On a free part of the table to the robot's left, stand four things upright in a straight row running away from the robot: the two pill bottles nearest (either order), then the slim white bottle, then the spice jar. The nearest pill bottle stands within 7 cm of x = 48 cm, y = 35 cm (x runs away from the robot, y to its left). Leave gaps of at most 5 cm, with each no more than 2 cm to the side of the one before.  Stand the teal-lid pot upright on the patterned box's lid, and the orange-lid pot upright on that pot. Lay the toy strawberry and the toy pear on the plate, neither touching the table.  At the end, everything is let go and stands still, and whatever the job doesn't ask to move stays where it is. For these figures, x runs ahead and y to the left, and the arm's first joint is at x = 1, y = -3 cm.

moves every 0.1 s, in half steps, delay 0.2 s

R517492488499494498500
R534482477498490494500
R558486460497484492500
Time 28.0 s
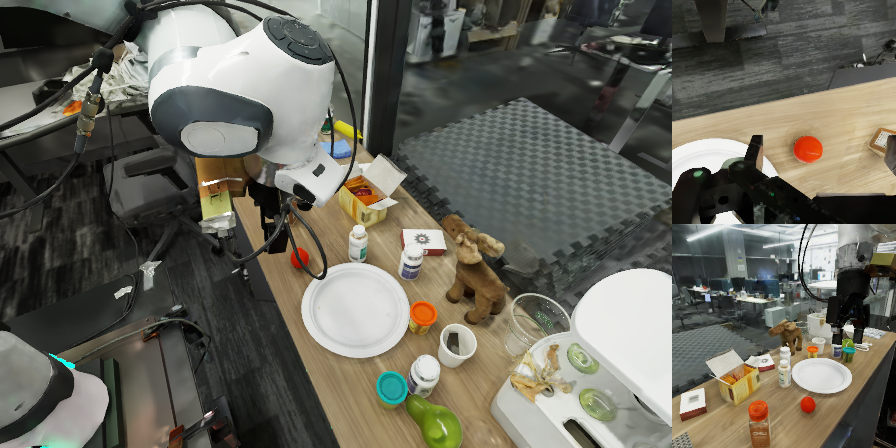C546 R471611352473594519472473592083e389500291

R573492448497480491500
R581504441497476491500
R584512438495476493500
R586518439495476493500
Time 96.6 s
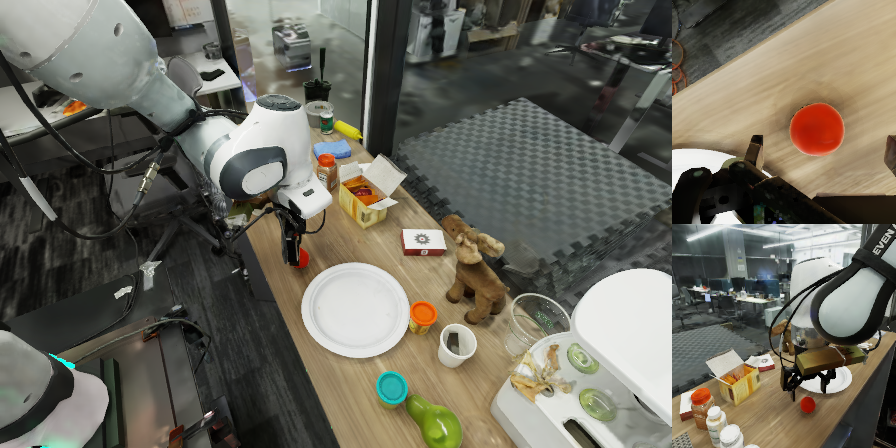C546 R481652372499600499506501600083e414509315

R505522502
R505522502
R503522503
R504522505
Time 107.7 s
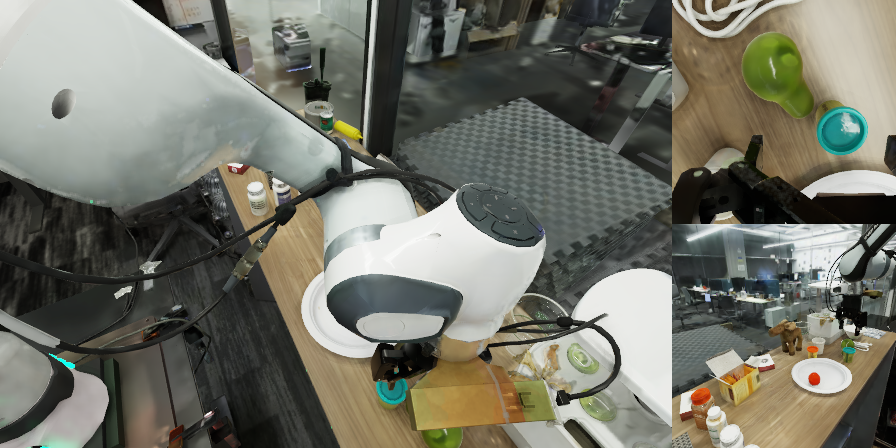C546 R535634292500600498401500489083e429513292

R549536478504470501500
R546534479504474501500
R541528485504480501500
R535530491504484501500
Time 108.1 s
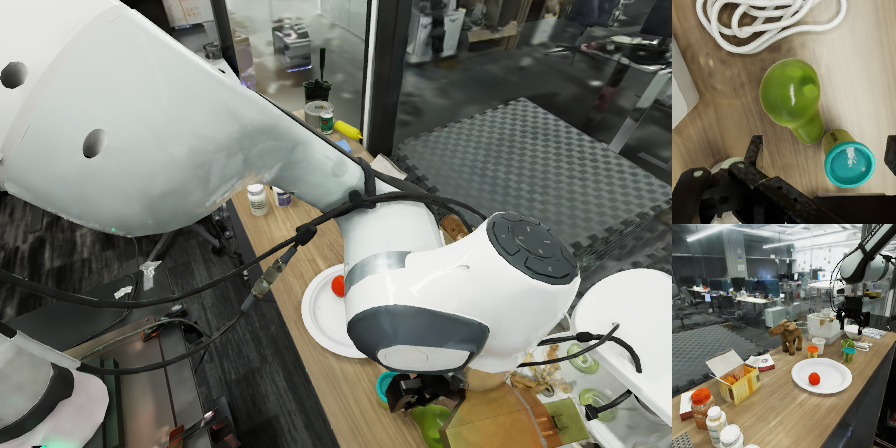C546 R539637288500600498403499476083e433516291

R532530495504488501500
R529532498504490501500
R529534498504490501500
R529536498506490498500
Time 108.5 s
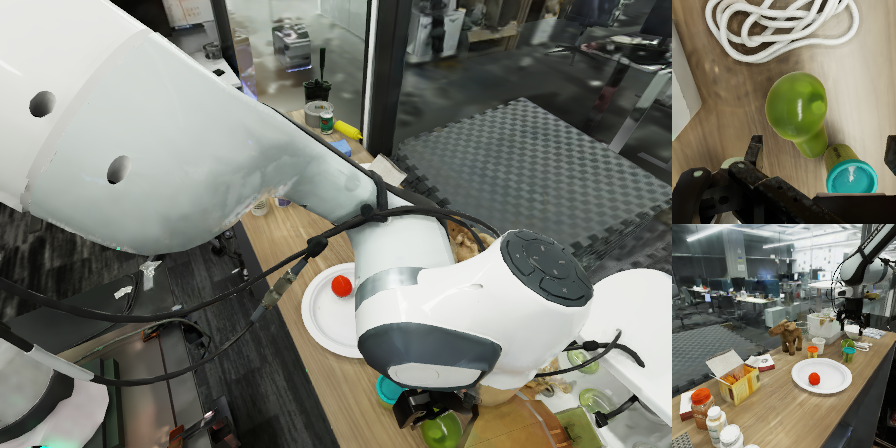C546 R540639286499600498404499472083e435517290

R529534498506490498500
R530528500506492498500
R530524502505494496500
R531520504505494496500
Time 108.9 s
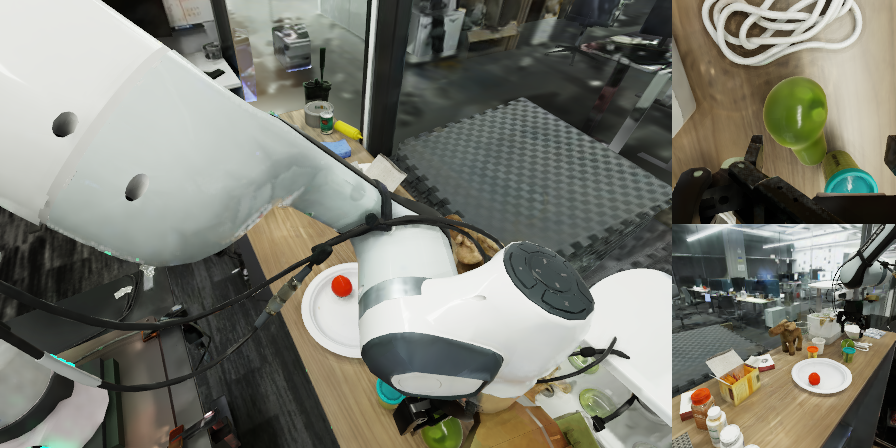C546 R540641285498600498405498470083e437518290

R529518504505494496500
R529518504505494496500
R529518504505496496500
R527518503505496496500
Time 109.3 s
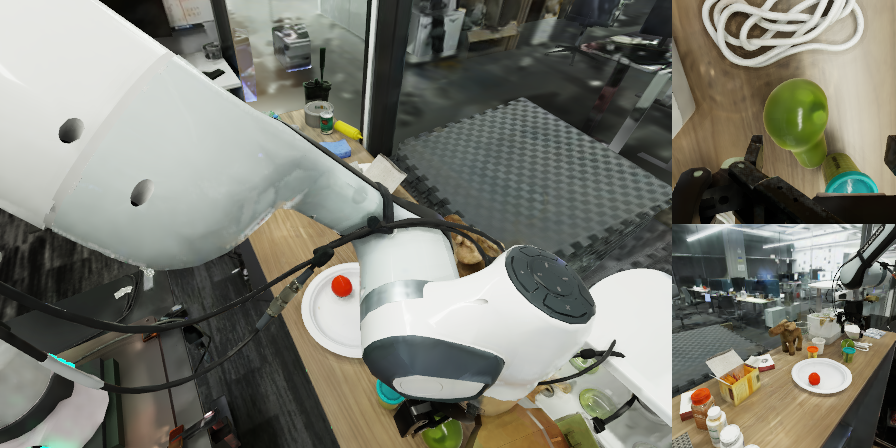C546 R540642285498600498405498469083e437519290

R522516503
R514510503
R506502504
R500496506
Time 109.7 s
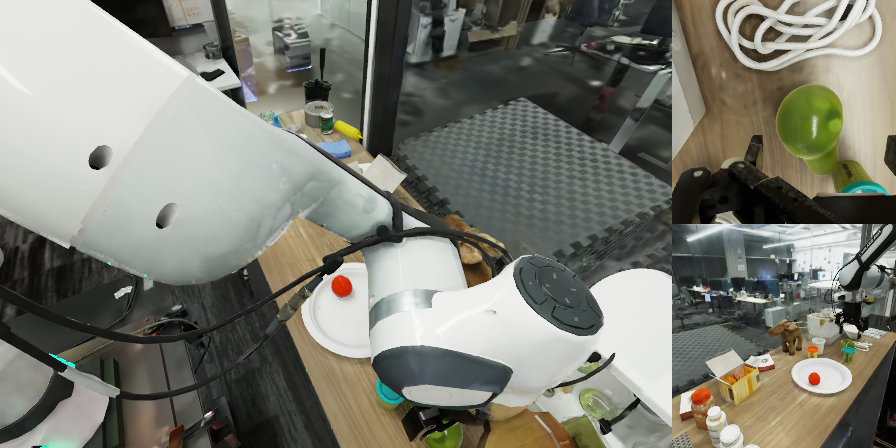C546 R544644285499600499406499467083e439521289

R498494505
R495494504
R494496502
R494496500
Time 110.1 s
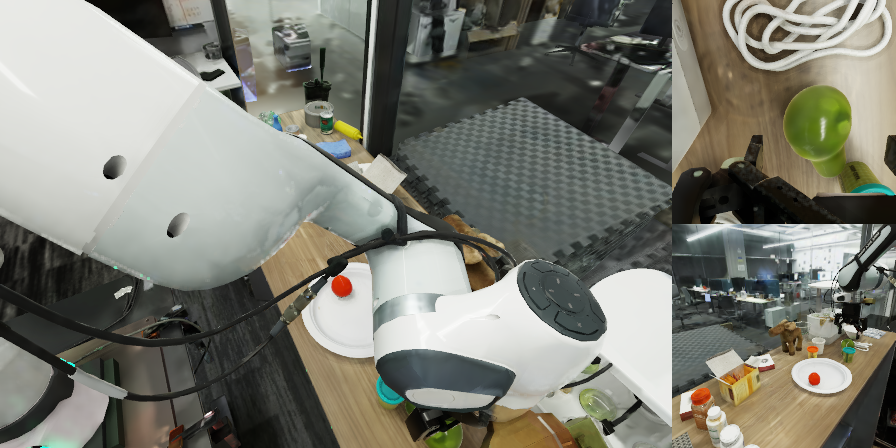C546 R544644285500600500406500467083e440521289

R494496500
R494496500
R494496500
R494496500
R494496500
R494498500
R492500501
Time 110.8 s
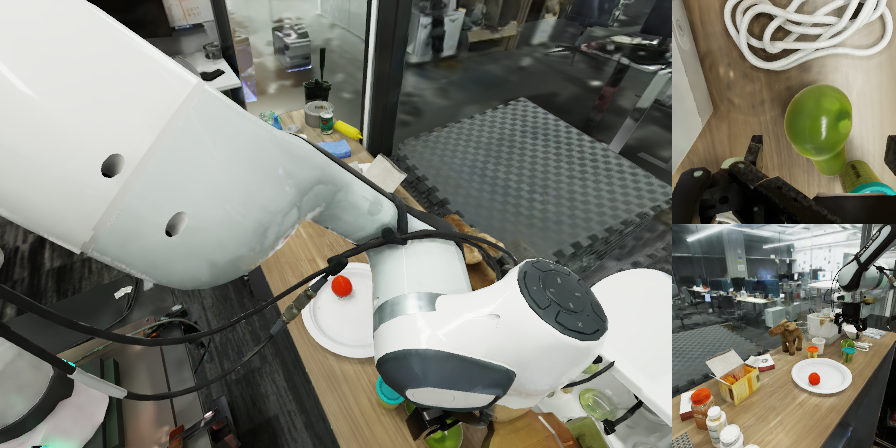C546 R545644285500600501406500467083e440521289

R494500500
R496500499
hold
hold
